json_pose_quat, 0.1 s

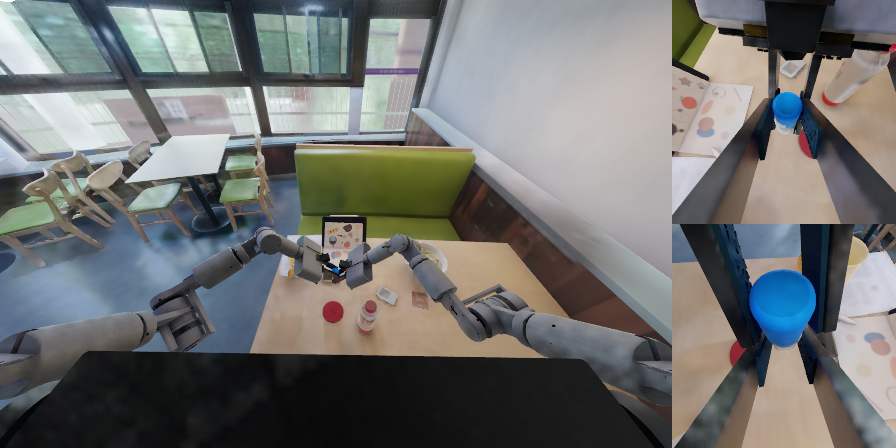R 481 -3 144, 6 63 -77, 100 -9 0, 24. L 481 2 189, 7 -70 -71, -100 -9 -1, 25. Base. Camera 57 1 843, 73 0 -68, 1 -100 1
{"right": {"position": [0.481, -0.003, 0.144], "rotation": [0.229, -0.696, -0.633, -0.249], "gripper": 0.024}, "left": {"position": [0.481, 0.002, 0.189], "rotation": [0.253, 0.681, -0.626, 0.284], "gripper": 0.025}, "base": [0.000, 0.000, 0.000]}

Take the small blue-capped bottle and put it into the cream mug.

{"right": {"position": [0.479, 0.000, 0.147], "rotation": [0.232, -0.696, -0.633, -0.249], "gripper": 0.014}, "left": {"position": [0.481, 0.002, 0.190], "rotation": [0.253, 0.680, -0.626, 0.284], "gripper": 0.014}}
